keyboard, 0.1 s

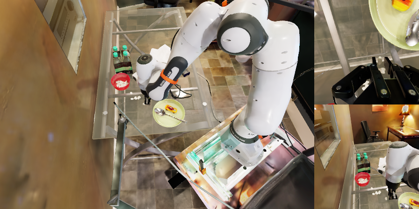R -52 879 564, 1 100 0, -6 0 -100, 24. Camera 898, 0 85 53, 100 0 0

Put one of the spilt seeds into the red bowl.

> f2
